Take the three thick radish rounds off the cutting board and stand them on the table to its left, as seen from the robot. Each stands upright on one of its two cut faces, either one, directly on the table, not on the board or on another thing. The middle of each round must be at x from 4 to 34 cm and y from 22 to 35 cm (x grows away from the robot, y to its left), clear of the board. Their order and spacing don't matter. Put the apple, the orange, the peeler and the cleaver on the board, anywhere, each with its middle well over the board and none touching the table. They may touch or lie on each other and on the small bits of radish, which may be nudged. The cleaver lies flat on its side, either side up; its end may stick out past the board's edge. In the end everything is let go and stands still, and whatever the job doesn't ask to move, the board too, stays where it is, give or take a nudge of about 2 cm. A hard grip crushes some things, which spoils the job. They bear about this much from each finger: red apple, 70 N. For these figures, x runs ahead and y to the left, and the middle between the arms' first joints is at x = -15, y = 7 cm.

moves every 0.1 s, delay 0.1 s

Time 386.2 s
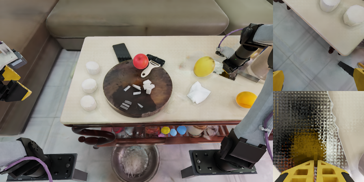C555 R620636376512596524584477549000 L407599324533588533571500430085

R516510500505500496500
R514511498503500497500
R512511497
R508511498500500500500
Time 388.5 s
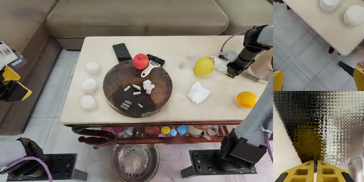C555 R624636368516597516582478552000 L407599324533588533571500430085

R528475499513496490500
R524480502512497491500
R520479505511498492500
R519479506510499493500
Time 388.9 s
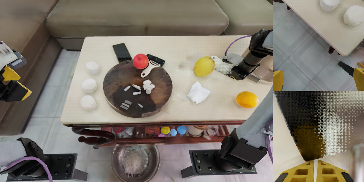C555 R628637365519596519580474554000 L407599324533588533571500430085

R519479506509499494500
R519479505509500494500
R519479505509500494500
R518479505509500494500
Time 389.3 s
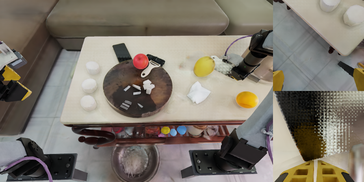C555 R628637365519596520580473554000 L407599324533588533571500430085

R516479506509500495500
R509476511509499495500
R504478512507498496500
R501483509506499497500
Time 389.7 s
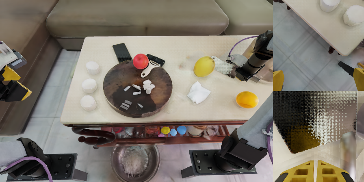C555 R633635364522595523579468552000 L407599324533588533571500430085

R499491506503499499500
R498497503
R498501501
hold
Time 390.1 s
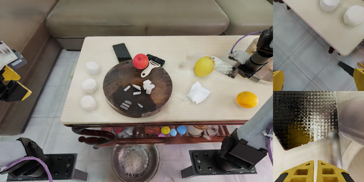C555 R633631366525593527578464551000 L407599324533588533571500430085

R502506504
R505511507499501500500
R505515508
R504520508
R503523505
R503523503
R501521502
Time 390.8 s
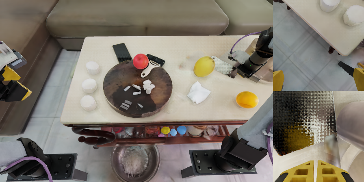C555 R634633368525593528578463551000 L407599324533588533571500430085

R500522501
R497522502497501501500
R495522503496501501500
R491521505496501502500
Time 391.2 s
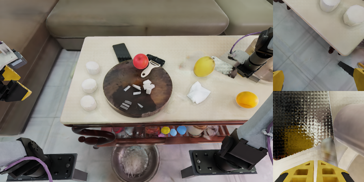C555 R635633369526592529577462550000 L407599324533588533571500430085

R489519509497501502500
R487517512497502502500
R487514515498503501500
R487513517498503501500
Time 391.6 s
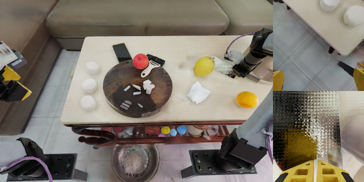C555 R631635371525592529577463552000 L407599324533588533571500430085

R486513516497504502500
R487514515495504504500
R486516512492504507500
R484518509489504510500
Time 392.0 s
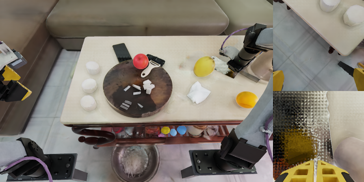C555 R628633380525591532576461552000 L407599324533588533571500430085

R481520506487503513500
R478522503486503514500
R475523501485503516500
R473523500484502517500
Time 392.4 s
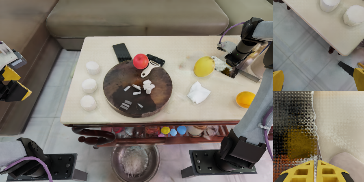C555 R626633386521594528579467552000 L407599324533588533571500430085

R472523500484502518500
R473523497484502517500
R473524494484502516500
R475524490485502514500
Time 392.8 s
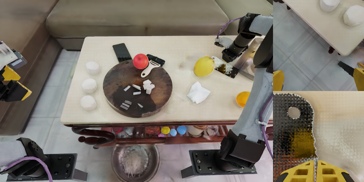C555 R622632392512596523581477554000 L407599324533588533571500430085

R477524488487502511500
R481523486488502509500
R484522487490502508500
R488521489491502507500
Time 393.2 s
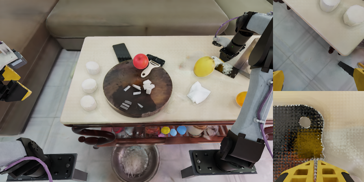C555 R619633392507598519582484555000 L407599324533588533571500430085

R489522489491502507500
R489522490492502506500
R489521490492502506500
R490519490492502505500
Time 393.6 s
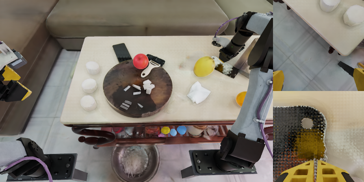C555 R619634392505598517583486555000 L407599324533588533571500430085

R492512492494501504500
R494509494496501503500
R495509494497500502500
R495509494497500502500
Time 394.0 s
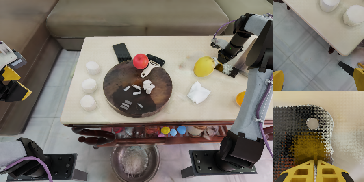C555 R618636391503599514584490554000 L407599324533588533571500430085

R496509494497500502500
R496508494497500502500
R496508494497499502500
R496508494497499501500
R496508494497499501500
R496508494497499501500
R497508494497499501500
R497508494497499501500
R497508494497499501500
R497508494497499501500
R497492490497500501500
R497476487497500500500
R497468489498499499500
R499459493501498496500
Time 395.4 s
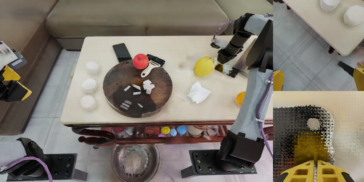C555 R617636390502599512584492554000 L407599324533588533571500430085

R503452503508498492500
R507444514516497488500
R509439515520496486500
R513433519524496483500
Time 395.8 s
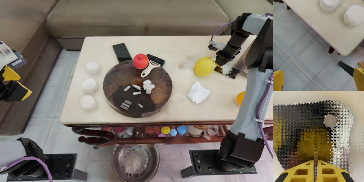C555 R612636385499600505583498556000 L407599324533588533571500430085

R520431520528495481500
R524431518529494481500
R527434511530493483500
R529436508530492485500
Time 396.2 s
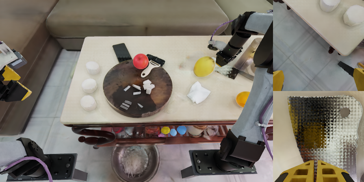C555 R609630380503599513580490559000 L407599324533588533571500430085

R537438500530491485500
R549439494530492485500
R560443488531492485500
R564445486531492484500
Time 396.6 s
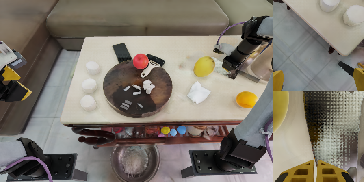C555 R614627370505597523576482563000 L407599324533588533571500430085

R566450487532491481500
R567454489533490479500
R567465488530491478500
R568473486527493478500
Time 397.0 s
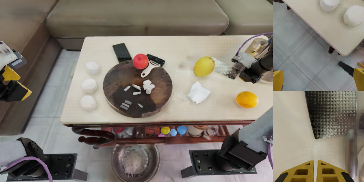C555 R628628355506593535574472562000 L407599324533588533571500430085

R567475492525494477500
R565474497523495477500
R561472511522495477500
R556476517519495479500
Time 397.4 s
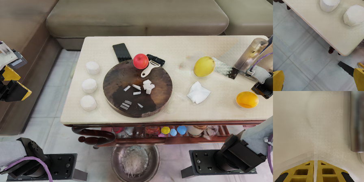C555 R640633345509589545572463559000 L407599324533588533571500430085

R547481521515496481500
R542481521513497482500
R539472521512498482500
R535471517510499483500
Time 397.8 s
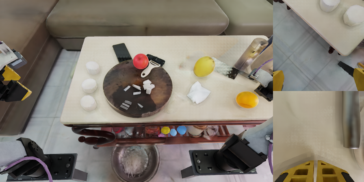C555 R646637347510585552569456558000 L407599324533588533571500430085

R533471513509500485500
R531471511508500485500
R531471511508500485500
R531471511508501486500
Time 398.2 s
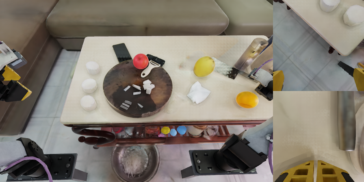C555 R647637348511584553567454558000 L407599324533588533571500430085

R530471511508501486500
R526474511507501488500
R518480508505501490500
R510485505503501493500
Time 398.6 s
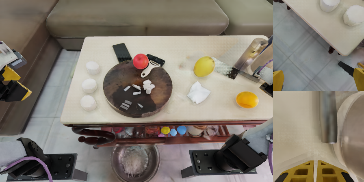C555 R652633350517581557564447556000 L407599324533588533571500430085

R506489502502501496500
R503491501502501497500
R501491501
R500493501
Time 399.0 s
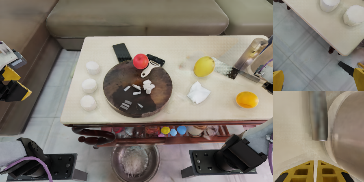C555 R654632350521579558562444555000 L407599324533588533571500430085

R499497500
R498502499
R497504498
R497504498
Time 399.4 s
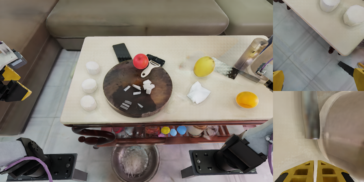C555 R655629351522577559560441554000 L407599324533588533571500430085

R497504498
R497504498
R497504498
R497504498
R497504498
R498503499
R498502499
R499502500
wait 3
R500506504499499501500
R502511507
R503516509
R505520509
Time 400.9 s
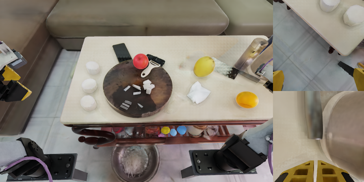C555 R654631350521578558561443554000 L407599324533588533571500430085

R507518510
R507514512
R503510513
R499510513
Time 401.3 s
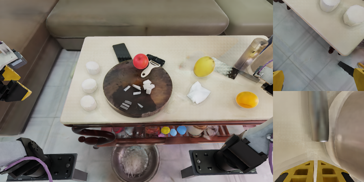C555 R655634351521578558562443554000 L407599324533588533571500430085

R494509515
R490509516
R486509517
R485509516
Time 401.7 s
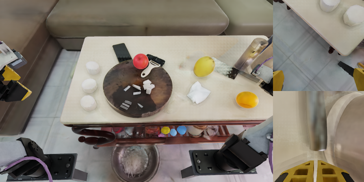C555 R653634354521578559561442554000 L407599324533588533571500430085

R485510514
R484510513
R482509513
R479509513
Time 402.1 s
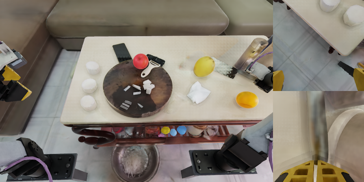C555 R649634359522578559560442554000 L407599324533588533571500430085

R479508513499501502500
R483504514
R486502514
R485501515
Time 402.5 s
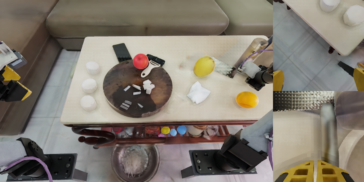C555 R642636362519579558562444556000 L407599324533588533571500430085

R485501514
R485500514
R488499513
R489499513502502498500
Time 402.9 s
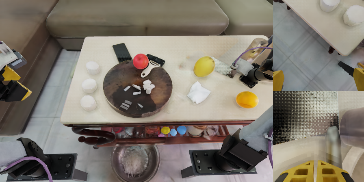C555 R636637366519580558562445556000 L407599324533588533571500430085

R493498511502502498500
R495498509502501498500
R499498507
R500498505
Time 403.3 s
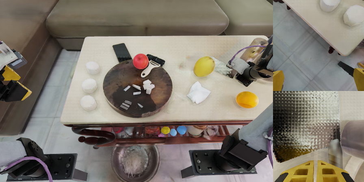C555 R633637368519579558562445555000 L407599324533588533571500430085

R501498505
R501498505
R500498505
R500498505
R500499504
R501500502
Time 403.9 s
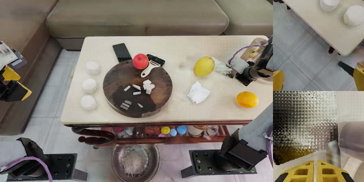C555 R633636369520579558562444555000 L407599324533588533571500430085

R501500501
hold
R500502499
R500502499
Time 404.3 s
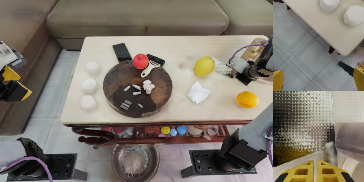C555 R633636369521578559561443554000 L407599324533588533571500430085

R499502499
R499502499
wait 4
R500498491498497500500
R501495483498493500500
R509490477499491497500
R517482474501489494500
R527479470503487490500
R530480469503485488500
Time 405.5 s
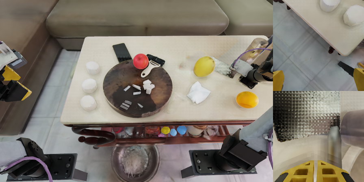C555 R637636363521578559557441557000 L407599324533588533571500430085

R531485472503485488500
R532489477503486488500
R529492488503486488500
R527496496503486489500
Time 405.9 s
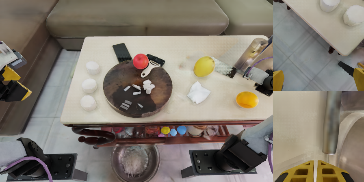C555 R648634353524575561547436561000 L407599324533588533571500430085

R523502507502488491500
R521507514501490494500
R514505518501492495500
R508501517502493496500
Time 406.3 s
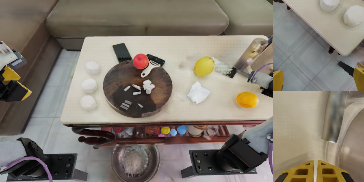C555 R654636353525574562538434564000 L407599324533588533571500430085

R504498513502495496500
R504496510502496497500
R504496509502496498500
R503497508501496498500
